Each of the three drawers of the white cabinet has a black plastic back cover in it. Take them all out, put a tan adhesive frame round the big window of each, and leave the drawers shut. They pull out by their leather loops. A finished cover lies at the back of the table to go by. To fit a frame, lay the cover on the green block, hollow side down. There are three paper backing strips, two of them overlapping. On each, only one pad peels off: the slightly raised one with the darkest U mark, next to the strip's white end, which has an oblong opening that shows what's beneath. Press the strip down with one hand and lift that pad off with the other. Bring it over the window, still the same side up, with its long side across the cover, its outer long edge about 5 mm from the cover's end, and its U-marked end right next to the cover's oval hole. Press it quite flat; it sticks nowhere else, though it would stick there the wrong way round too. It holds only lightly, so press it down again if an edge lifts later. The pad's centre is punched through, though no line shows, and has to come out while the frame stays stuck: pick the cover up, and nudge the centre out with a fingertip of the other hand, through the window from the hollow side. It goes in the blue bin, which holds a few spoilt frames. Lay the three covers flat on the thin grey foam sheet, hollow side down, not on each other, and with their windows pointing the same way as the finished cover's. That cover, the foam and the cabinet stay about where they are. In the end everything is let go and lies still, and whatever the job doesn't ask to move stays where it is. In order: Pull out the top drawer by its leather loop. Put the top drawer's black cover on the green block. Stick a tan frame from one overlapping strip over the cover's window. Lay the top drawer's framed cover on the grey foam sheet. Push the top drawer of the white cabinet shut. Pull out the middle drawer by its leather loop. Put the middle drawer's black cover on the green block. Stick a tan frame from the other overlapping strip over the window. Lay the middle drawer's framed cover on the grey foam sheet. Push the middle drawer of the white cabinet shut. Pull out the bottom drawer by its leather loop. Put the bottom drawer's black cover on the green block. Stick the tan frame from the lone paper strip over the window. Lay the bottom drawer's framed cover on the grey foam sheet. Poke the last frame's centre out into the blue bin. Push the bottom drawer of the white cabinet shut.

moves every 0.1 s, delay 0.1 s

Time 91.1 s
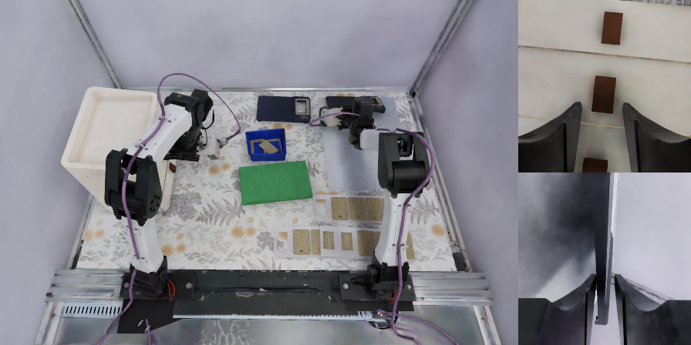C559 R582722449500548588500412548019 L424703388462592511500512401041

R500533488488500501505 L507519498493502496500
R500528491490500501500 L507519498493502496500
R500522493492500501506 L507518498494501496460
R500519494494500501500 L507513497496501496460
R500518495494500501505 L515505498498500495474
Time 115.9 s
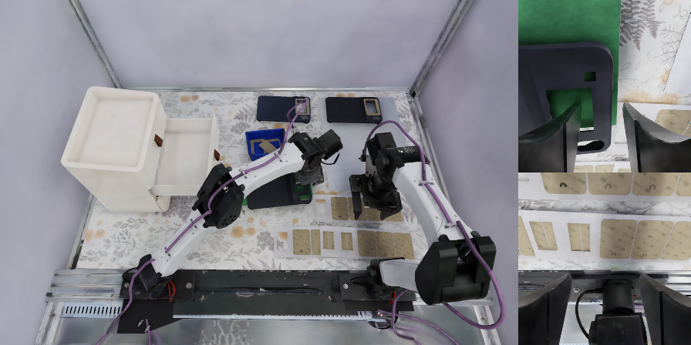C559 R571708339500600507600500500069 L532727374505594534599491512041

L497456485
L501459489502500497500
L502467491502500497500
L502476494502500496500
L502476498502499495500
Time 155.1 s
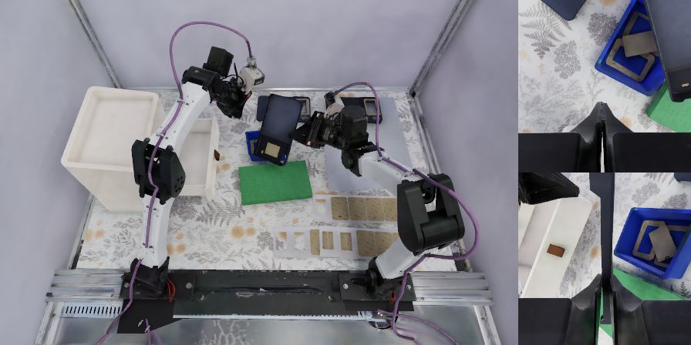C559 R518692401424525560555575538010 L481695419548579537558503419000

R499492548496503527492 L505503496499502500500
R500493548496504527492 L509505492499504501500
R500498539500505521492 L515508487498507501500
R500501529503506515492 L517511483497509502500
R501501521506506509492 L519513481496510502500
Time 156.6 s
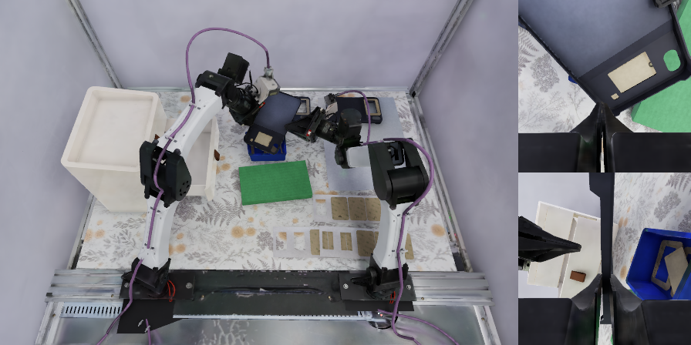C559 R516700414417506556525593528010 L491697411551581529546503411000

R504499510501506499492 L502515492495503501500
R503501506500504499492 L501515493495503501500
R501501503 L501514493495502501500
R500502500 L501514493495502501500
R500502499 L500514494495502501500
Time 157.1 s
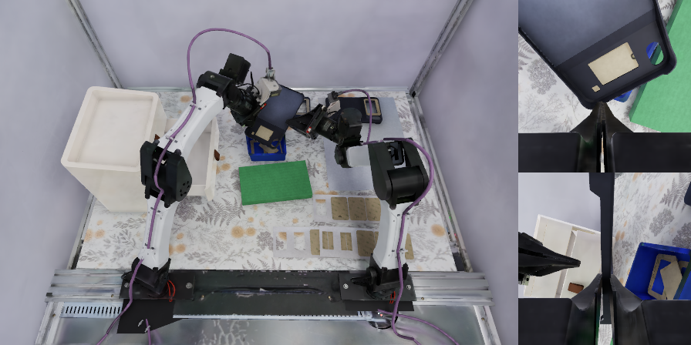C559 R518699417420505560527592528010 L491697411551581528545503411000

R499502498 L500514494495502501500
R499503498 L500513496496501501500
R499502498 L500512498497500501500
R499502498 L500510499
R499502498 L500505500
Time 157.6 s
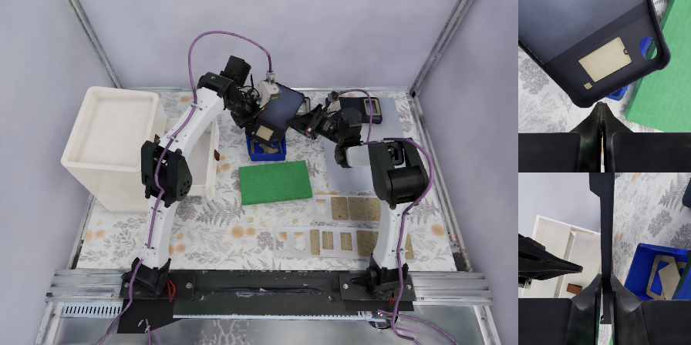C559 R518700417421505561528592528010 L491700409551583524543499410000

R499501498
L501497502
L501497502
L501497502
L501497502
L501497502
L501497502
L500497502
L500497502
L500498502
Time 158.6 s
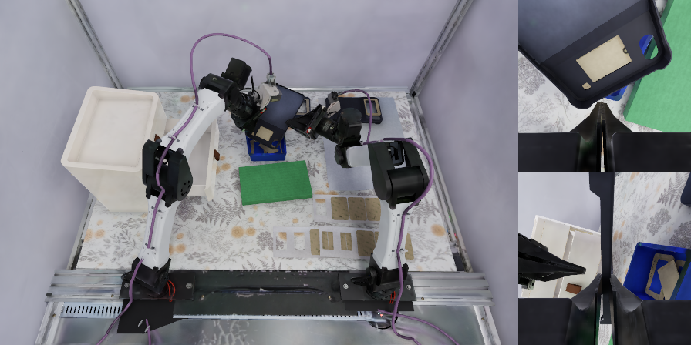C559 R518700417421506561528592528010 L491701409551583523543499410000

L500498502
L500498501
L499498501
hold
L507506502
L515513503
L519519504
L519525504
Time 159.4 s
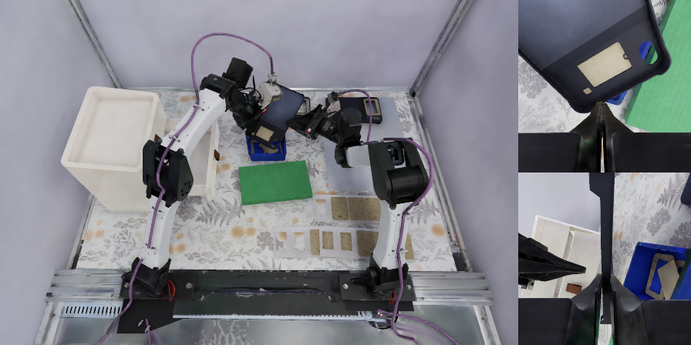C559 R518700417421506561528592528010 L493701409552582524543500410000

L512524505
L506522506499498502500
L503520506499498503500
L503519506499498503500
L502517504499498502500
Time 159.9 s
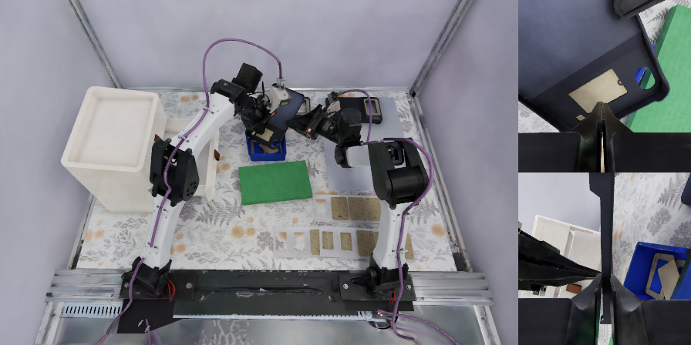C559 R518700417421506560528592528010 L499707410553582523542499409000

L503514504
L503511505
L502513504
L503516503499498502500
L502517502498498503500
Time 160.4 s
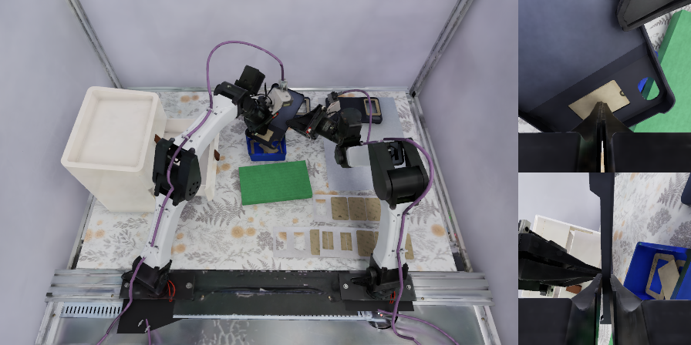C559 R518700417421506560528592528010 L501708412553581525542500409000

L500517501498498503500
L498513501498498503500
L498508502499498502500
L498506502
L497506502
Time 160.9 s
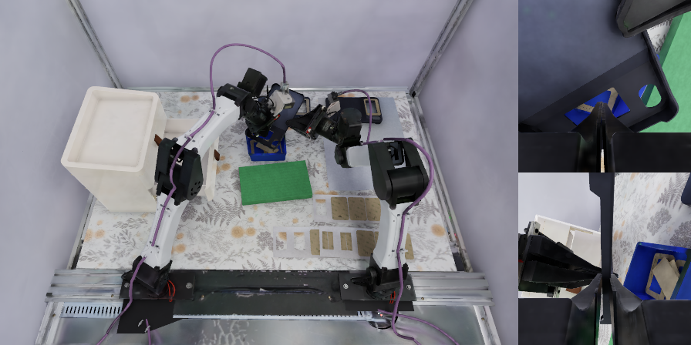C559 R518700417421506560528592528010 L501711412552582524542499409000

L498506502
L498504501
L499502501
hold
hold
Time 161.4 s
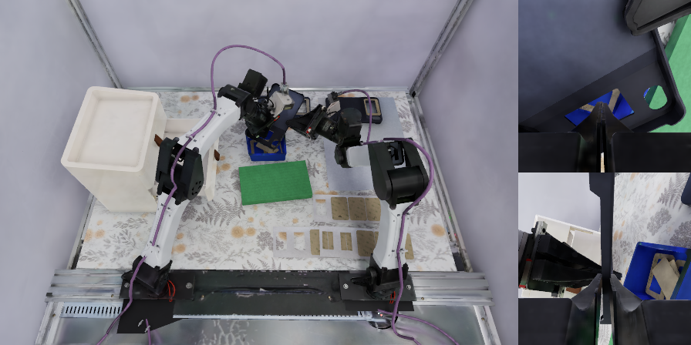C559 R518700417421506560528592528010 L501713412551583524543499410000

hold
L495491498
L490483495
L482472490500501501500
L476461484
L471451481501502502500
L464451473501506508514
R501499502 L459458465502509514505
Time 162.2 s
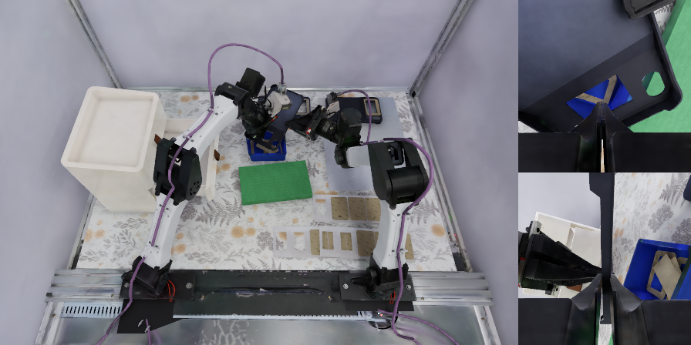C559 R517700416420506559527592528010 L497709409549585522543498410000

R501499502 L467469469502509514505
R501489502 L469479468501511518500
R501479502 L469488467500513521508
R504465501502501498492 L470494465499515526518
R507451501504501496492 L473493465499516527516
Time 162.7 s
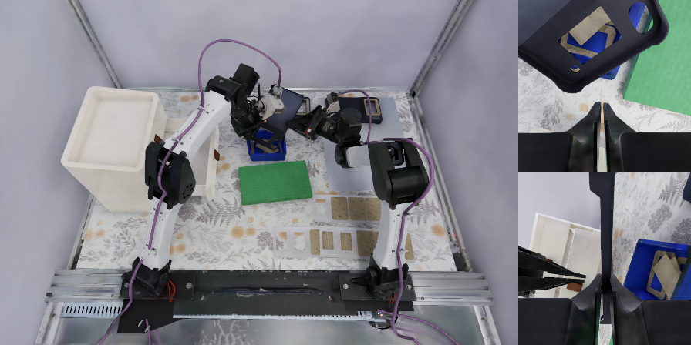C559 R517700416420507560528592527010 L487703402535592519535506407008

R517452502509502489492 L474491467499516528522
R526459505513503483492 L473490470500516528514
R534474505514504478492 L472490474500515528523
R536487504513504474492 L470494476499515529514
R536493502513504473492 L466496478497514528519
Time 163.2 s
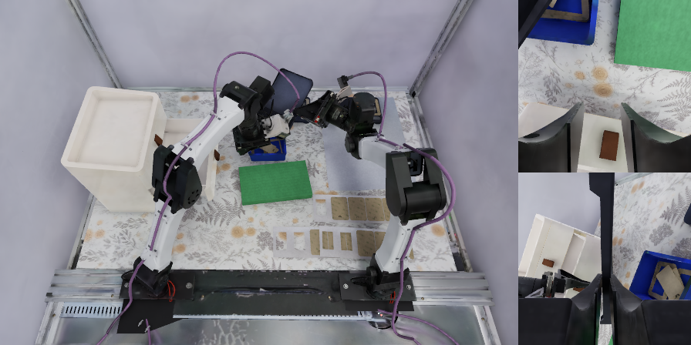C559 R526685416424510564543582538010 L482704392506599515514514402046

R535493501514503472492 L463499480495512527510
R535491501515503472492 L453504484492509524508
R536489502516503472492 L445508486490507521500
R526491502512502479492 L454505488491505516500
R525493501511502480492 L450498492493503512500
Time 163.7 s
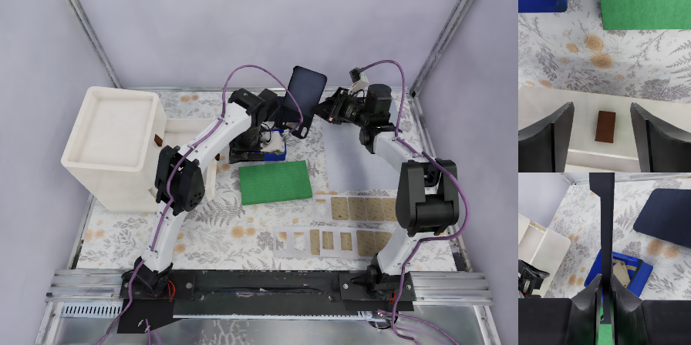C559 R538683417432521570566558547010 L471709388484598509501509400056

R525495501511502479492 L448490495495502510500
R522494501510501482492 L454489492496503508500
R526492502512502481492 L451486494497503507500
R527492502513502480492 L449484495498503507500
R523492501512502482492 L455484495498503506500
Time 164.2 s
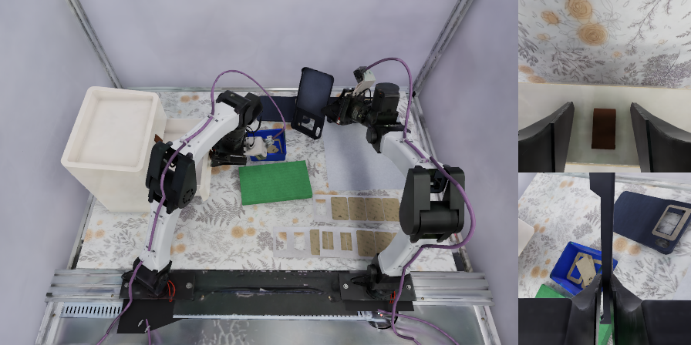C559 R545684417438527574577538551010 L458711388478597504500504400056

R525496500512502481492 L449484495498503508500
R526501499512502480492 L447485496498503509500
R523505498509502482492 L453486494498503508500
R526510498509502480492 L450485495497503508500
R527510499511502478492 L447486495497503508500
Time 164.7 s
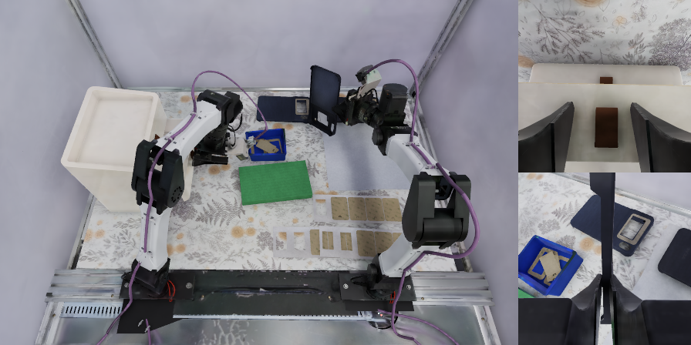C559 R552683418445528579584516552010 L445710388473596501501502400056

R523507498509502482492 L457486494497503507500
R525506499510502480492 L460486493498503506500
R526502501512501478492 L464485493499503505500
R529503500513500474492 L465486492499504504500
R531503500513500472492 L463485492499503504500
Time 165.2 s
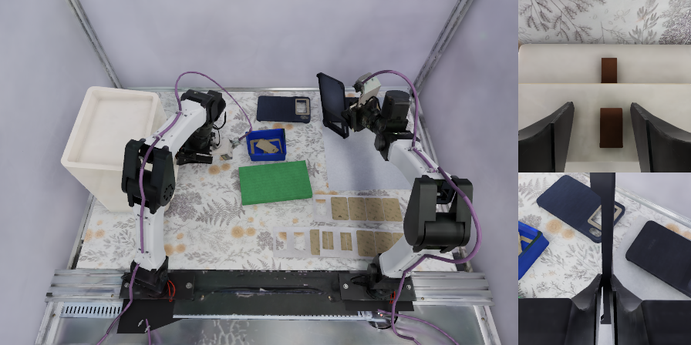C559 R561689417454532583585489551010 L432710389469595500500500400056

R530502501512499470492 L470485492499503504500
R528501501511498469492 L478486492499503504500
R527501501509497468492 L486487491498503504500
R526505499507497468492 L489487490498503503500
R525510497504497468492 L489487490498502503500
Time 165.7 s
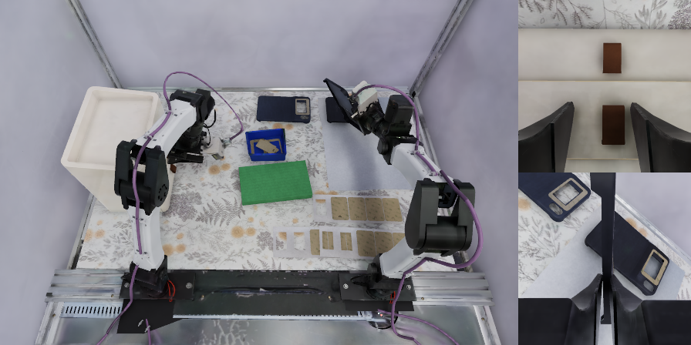C559 R569690417463535586576458550010 L427710390469595501500501400056

R523514496502497468492 L489488490498502503500
R521518496501497468492 L490488490498501503500
R520520496501497468492 L491492491498501503500
R516524496501497468492 L494496492497500502500
R514526497501497468492 L497500494497500502500
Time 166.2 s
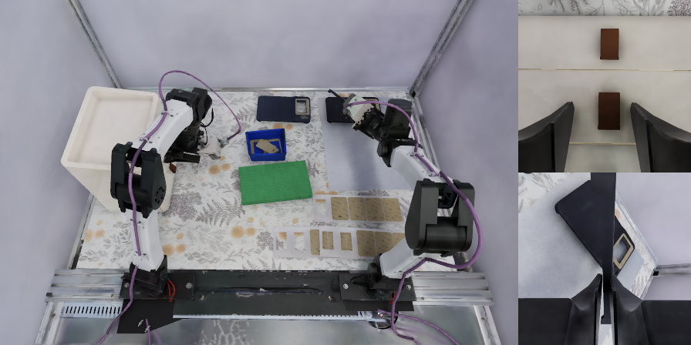C559 R577696416476543587552430549010 L425706388467594502498501400056

R512527499502497468492 L499502497
R508526502503496469492 L500502498
R505520504503497476492 L500502498
R505519505503497479492 L500502498
R504515505503498481492 L500502498
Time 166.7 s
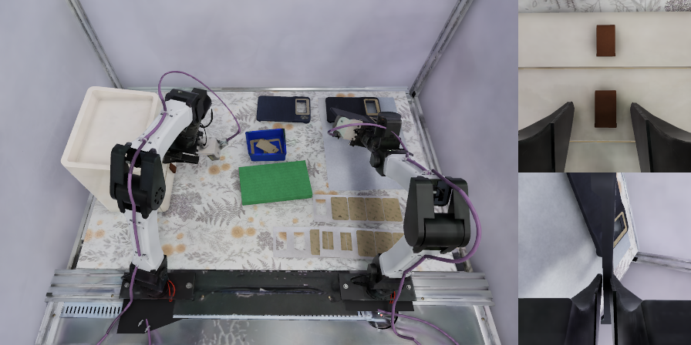C559 R580705415487549586525417550010 L425706388466594501498501400056

R503514505504498482492 L500502498
R502515504503498484492 L500502499
R502513504502498486492 L500502500
R502511504502498488492 L500502500
R501509504502498489492 L500502500
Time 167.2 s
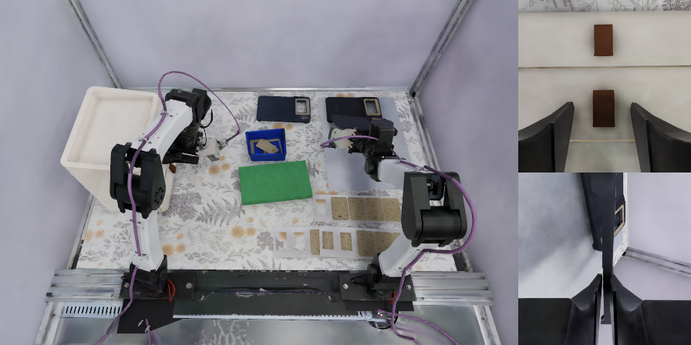C559 R582709415494548588509413548010 L425706387466594501498500400056

R500511503502498489492 L500502500
R499511503501498491492 L500502500
R499509503500499493492 L500502500
R499506503500499496492 L500502500
R498504503 L500502500
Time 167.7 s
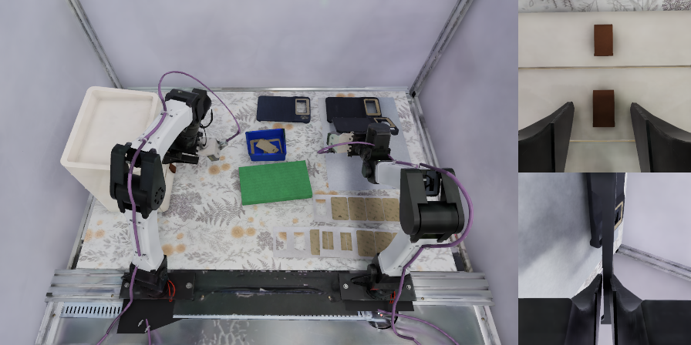C559 R582711415497547588501412547009 L425706387466594501498500400056

R497504502
R497505502
R497505502
R497505502
R499504501
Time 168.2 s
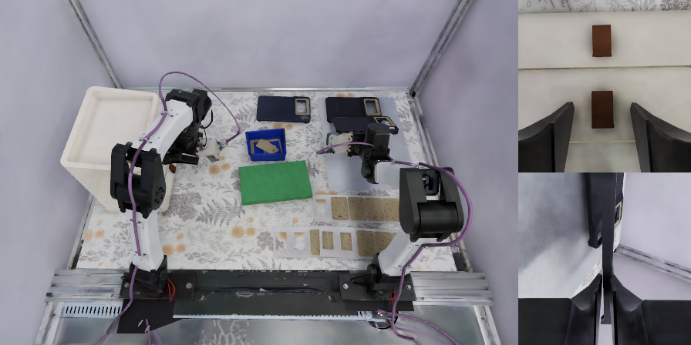C559 R582712416497547588500412547009 L424706387466594500498499400056

hold
hold
hold
hold
hold
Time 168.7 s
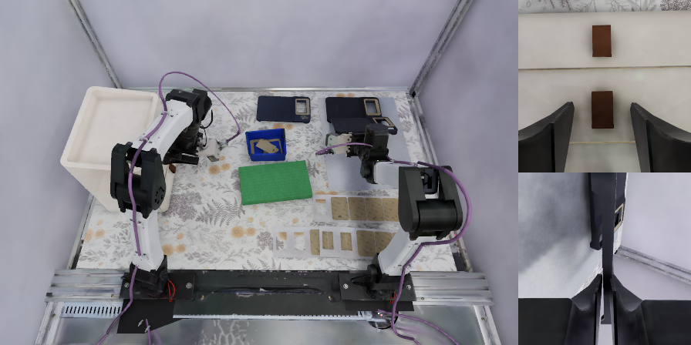C559 R582713416497547588499412547009 L424706387466594500498499400056

hold
R500507499 L509504501501500499493
R500514498 L517508501501500499494
R500522497 L518523501501500499492
R500526495 L516536501
R500520496 L512537502
R500513496501501500506 L507537507504500497500
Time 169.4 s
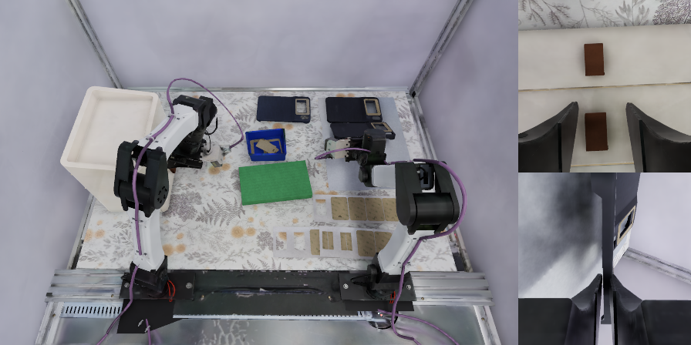C559 R582719415497548588499412548010 L426713385463593496499495400047

R500513495 L504536511506500496500
R500517493498501500514 L500531512506501496493
R500521491496501500500 L498526512506501496493
R500522491493500500500 L500515512506501496495
R500519492493500500490 L501508510504501496500
